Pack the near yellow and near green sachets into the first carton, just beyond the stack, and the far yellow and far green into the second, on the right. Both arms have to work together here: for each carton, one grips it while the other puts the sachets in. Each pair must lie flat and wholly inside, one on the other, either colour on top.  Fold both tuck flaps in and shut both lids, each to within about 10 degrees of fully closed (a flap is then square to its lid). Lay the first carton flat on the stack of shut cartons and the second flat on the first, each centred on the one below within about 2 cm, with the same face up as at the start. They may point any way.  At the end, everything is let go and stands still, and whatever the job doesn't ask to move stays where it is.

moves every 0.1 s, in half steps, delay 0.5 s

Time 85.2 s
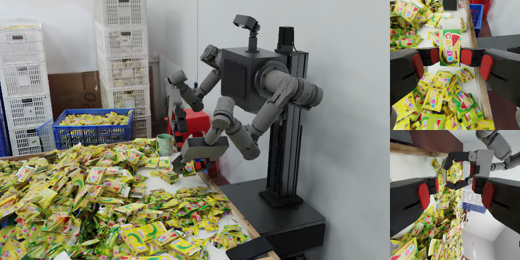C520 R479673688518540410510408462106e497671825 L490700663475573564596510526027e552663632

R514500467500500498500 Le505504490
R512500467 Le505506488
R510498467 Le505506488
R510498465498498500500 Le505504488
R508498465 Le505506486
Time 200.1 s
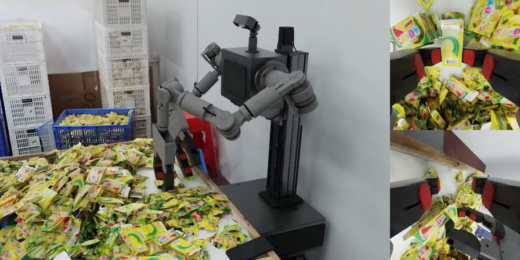C520 R490706675531567432529426440106e492666795 L459715651497599516533516407025e523623606

R499466490498506500500
R502478494
R500494496e486498499
Re488498503
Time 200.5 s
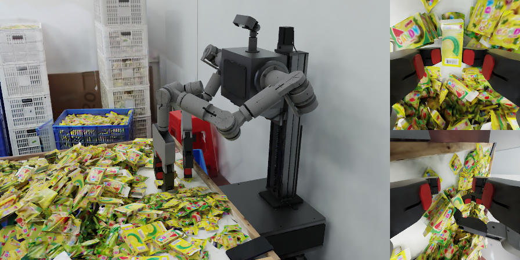C520 R486706671502567425502425433106e510674797 L459715651497599516533516407025e523623606

hold
hold
hold
hold
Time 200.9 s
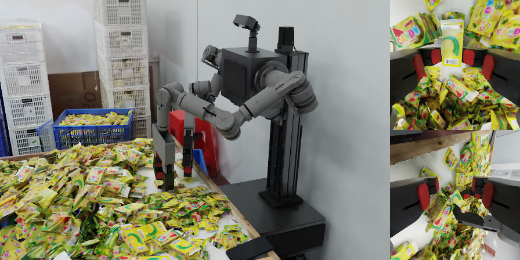C520 R486703670495566425497425434106e516675795 L459715651497599516533516407025e523623606

R514500505502462500500
R527502510502424500500
R535500512502412500500
R525494510502412500500
R526492508500416500500
R527496510500420500500
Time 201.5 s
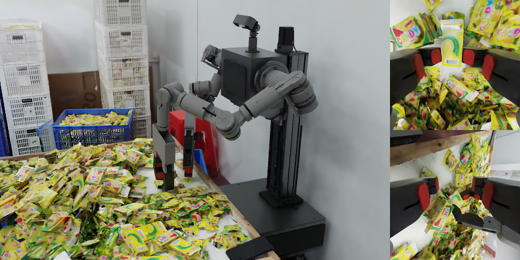C520 R488703669500567426501426433106e511673794 L459715651497599516533516407025e523623606

R510498505500454502500
R504504502500482500500e491450457
R498508504
R496510504
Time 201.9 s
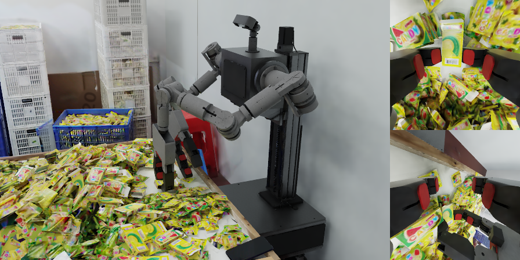C520 R492705672543568441540427445106e483657787 L459715651497599516533516407025e523623606

R494510504
R494510504
R495506488500524500500
R496502470498550498500
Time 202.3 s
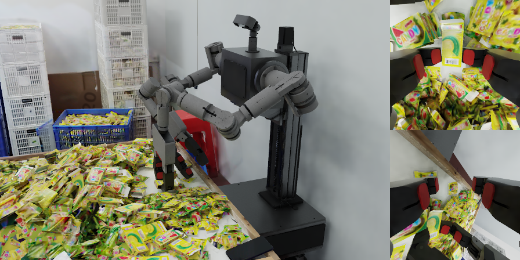C520 R496704673558568456555427459106e474639773 L459715651497599516533516407025e523623606

R496500466498558498500
R496502466498558500500e591592548
R492502467498554500500e592574532
R486500469498552500500
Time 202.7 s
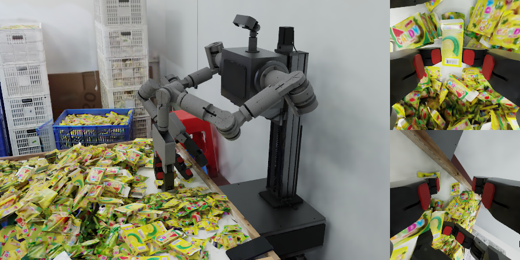C520 R495706673557568454553427458106e476642775 L459715651497599516533516407025e523623606

R500500500500500500500
R500500500500500500500
R491494487500520498500
R498502494500508502500
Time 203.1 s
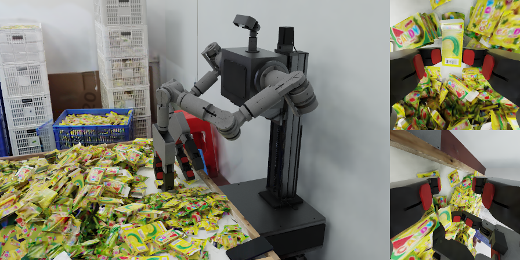C520 R494706667537567436533426442106e488662787 L459715651497599516533516407025e523623606

hold
hold
hold
hold
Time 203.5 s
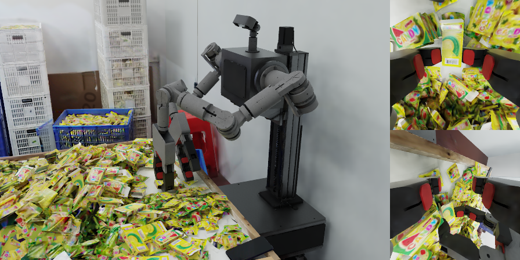C520 R492706664528567431524426437106e492665789 L459715651497599516533516407025e523623606

R494500496500508500500
R491498489500516500500
R489498487500520500500
R489500487500522500500
R489500487500522500500
R487500487500522500500
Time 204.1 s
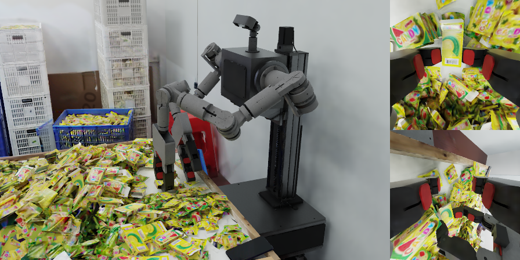C520 R493706663526567430523426437106e495667789 L459715651497599516533516407025e523623606

R487500487500522500500
R489500487500522502500e520508503
R489500489500522502500e516508505
R487498487500522500500
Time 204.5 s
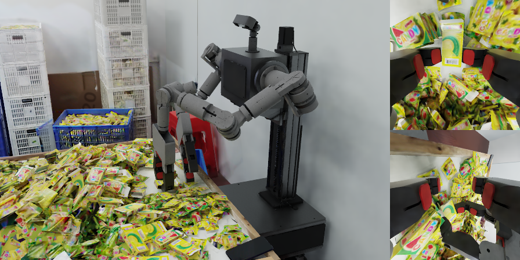C520 R490706661515567427512426434106e501669790 L459715651497599516533516407025e523623606

R487500489500522500500
R487498487500522500500
R497488490500508500500e466492498
R507476492502494502500e430482499
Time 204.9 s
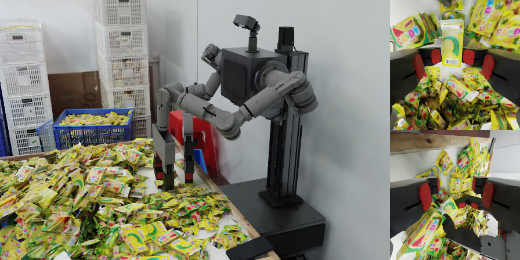C520 R488706658503567426502426433106e508671789 L459715651497599516533516407025e523623606

R526486500510470507500
R542494503513450509500
R554496504515442509500
R554498504517442509500
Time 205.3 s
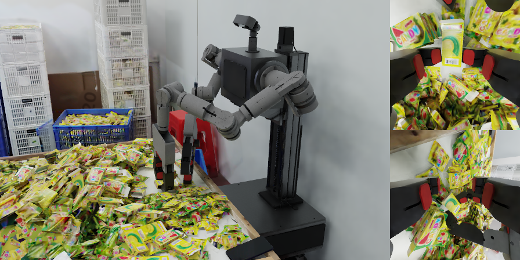C520 R485706656492567426492426433106e511671787 L459715651497599516533516407025e523623606

R526496502510468507500e450454474
R508498501502494500500e480486499
hold
hold
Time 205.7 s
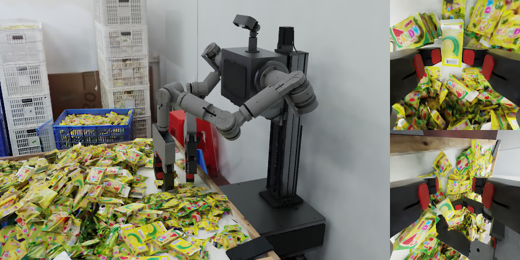C520 R491704656506573432513432428106e496665784 L459715651497599516533516407025e523623606

hold
hold
R503510492504502502500
R505520484510504503500
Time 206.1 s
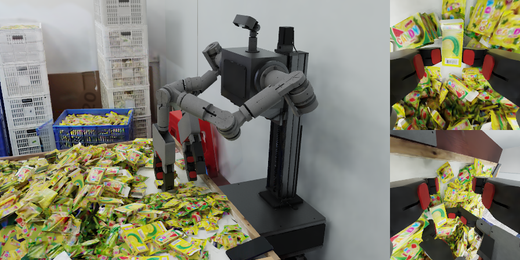C520 R496703656516577438529436429106e487657779 L459715651497599516533516407025e523623606

R505520490508502503500
R502514498
R500510504
R497506508498500502500
R497506510
R497508512
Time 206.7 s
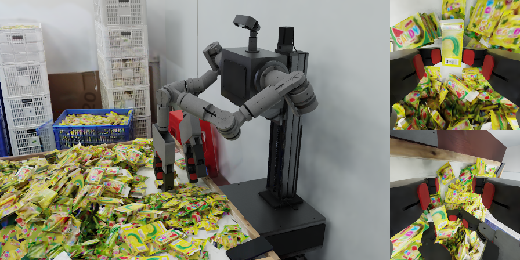C520 R497706655515579441529439426106e487656776 L459715651497599516533516407025e523623606

R503506510497498510500
R509504509495496516500
R511504509495496518500
R513504509495496518500
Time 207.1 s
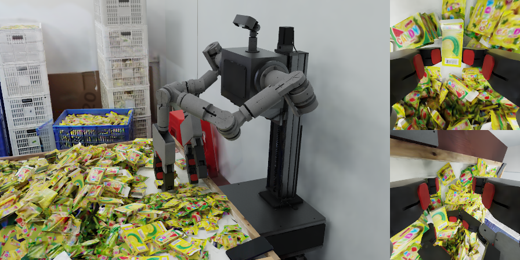C520 R497707655514579440529439426106e488657777 L459715651497599516533516407025e523623606

R513504509493496518500e506516523
R511504509493496518500e508518525
R506502506497498510500
hold
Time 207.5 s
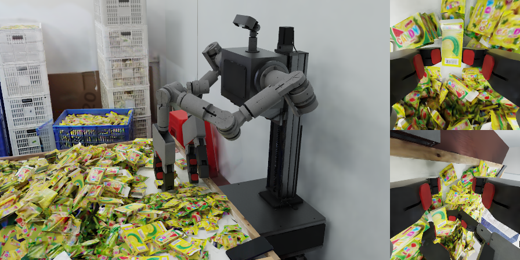C520 R499708657509578438536440429106e490660780 L459715651497599516533516407025e523623606

hold
hold
hold
R490502497
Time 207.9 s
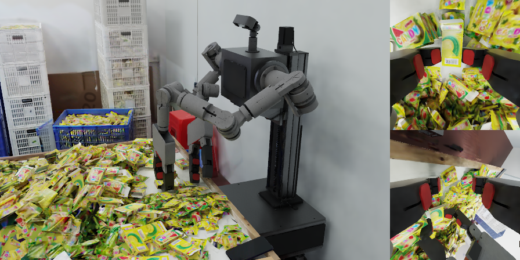C520 R501708658501576435546442433106e492663785 L459715651497599516533516407025e523623606

R480502493
R479500490500498500500
R479498490
R477500490500496500500
R476500492
R476500492500496502500
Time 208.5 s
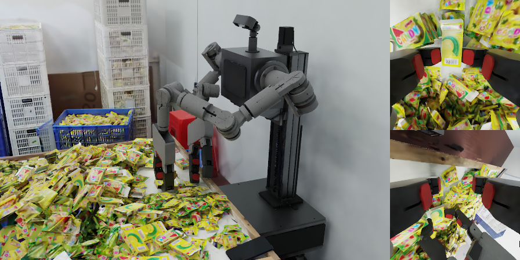C520 R500709658501576435545442432105e492663785 L459715651497599516533516407025e523623606

R477500490
R484500495e502498494
R496500500e508502497
hold
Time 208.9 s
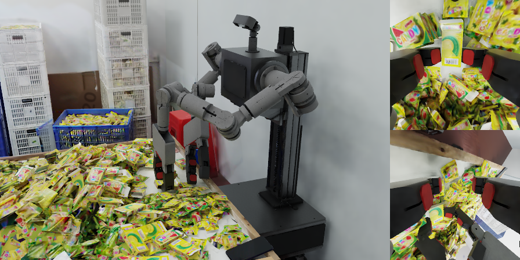C520 R496709656503576435546441433103e489661784 L459715651497599516533516407025e523623606

hold
hold
R494500502500502500500
R490500501500506500500
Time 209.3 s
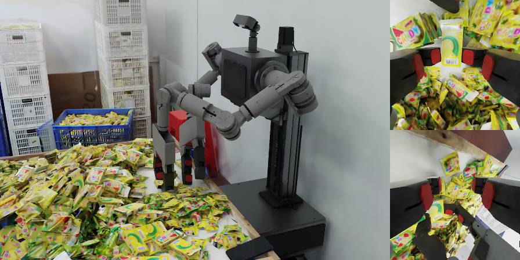C520 R492708655503576435547442434104e488660784 L459715651497599516533516407025e523623606

R488500501500510500500
R488500501500510500500
R488500503500510500500
R488500503500510500500
R494500502
hold
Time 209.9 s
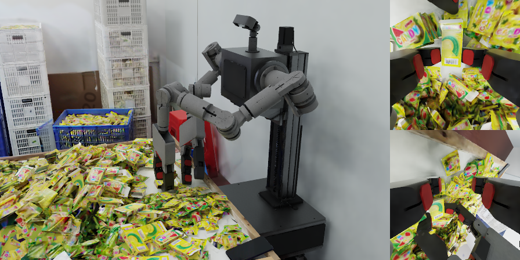C520 R491708655501576435546442433104e489661784 L459715651497599516533516407025e523623606

hold
hold
R500492496
R503482492
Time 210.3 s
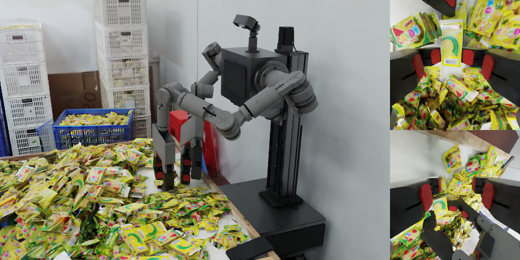C520 R489708655497576435541442430105e490662783 L459715651497599516534516407026e523623606

R501482482503506492500
R496484474503512486500
R496488472501514484500
R496494474501512486500
R499504486501506492500
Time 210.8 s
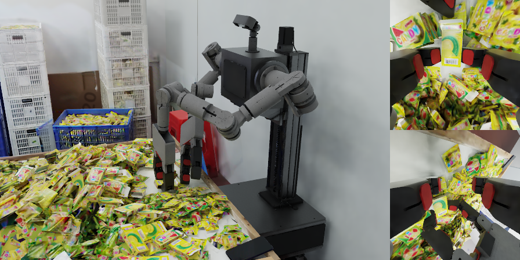C520 R488708655496576435541442429106e490661782 L459715651497599516533516407026e523623606

R502510498
R500510506
R499508508e487502513
R496504506500510500500e496502506
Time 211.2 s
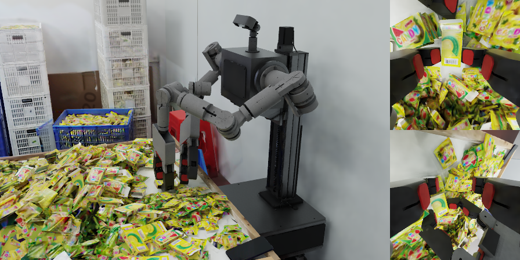C520 R486706651497578438529441425106e491658777 L459715651497599516533516407026e523623606

R492502503500518500500
R490500503500520500500
R490500503500520500500
R490500503500520500500
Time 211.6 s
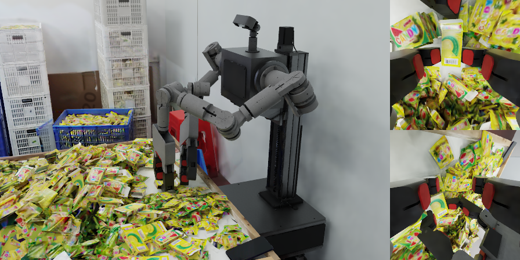C520 R486706650498577437527439425106e491658776 L459715650497599516533516407026e523623606

R492500501500520500500
R492500501500520500500e499492490
R490498503500520500500e491488489
R490498501500510500500
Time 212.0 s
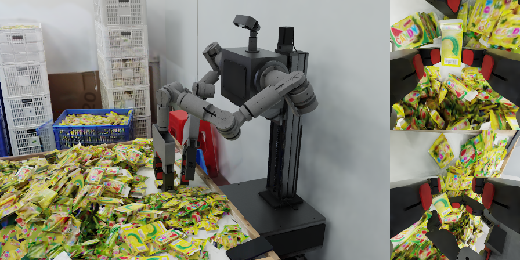C520 R485707651491577437517439423105e493659776 L459715650497599516533516407026e523623606

hold
hold
hold
hold
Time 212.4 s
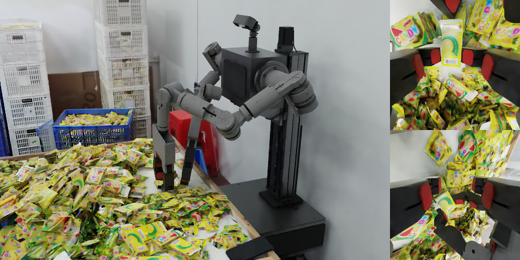C520 R483707651482577439505439421105e495659774 L459715650497599516533516407026e523623606

R496498500
R490498497
R488498495500496500500
R488498495
R488498497500496500500
R490496497
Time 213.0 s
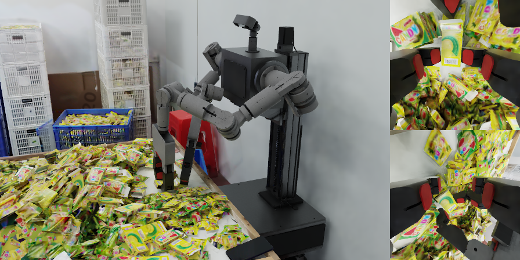C520 R482707651481578440503439421105e495658773 L459715650497599516533516407026e523623606

R494498498
hold
hold
hold
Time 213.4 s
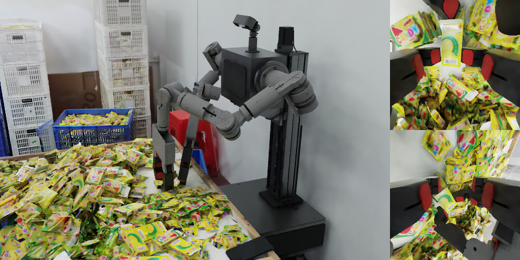C520 R480707651482578440504439421106e493657773 L459715650496599516533516407026e523623606

R494498498500496500500 L504500502
R490498495 L506500502
R488496495500496502500
R486494495
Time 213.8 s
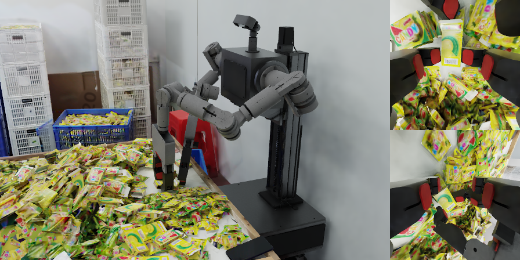C520 R480707651483578440504439421106e492657773 L458715650496599516534516407026e523623605

R492488493
R498482494
R512486499502492496500
R528494504505490490500 L504502500498500500509
R536500506505490486500
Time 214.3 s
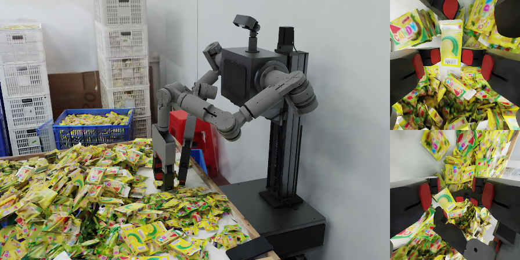C520 R479707650485578439505439421106e490656773 L458715649496599515535516408026e524624605

R542502507503490484500
R526508504501494488500
R512516499
R504510498
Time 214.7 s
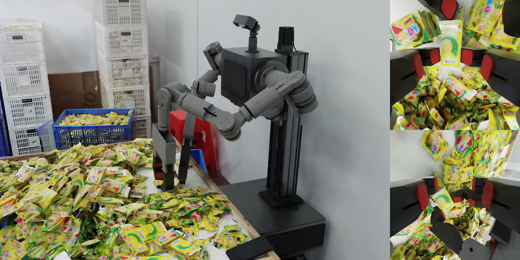C520 R480705650488579440506441420106e489654772 L459715650496599516534516408027e524624605

R502502500
hold
hold
hold
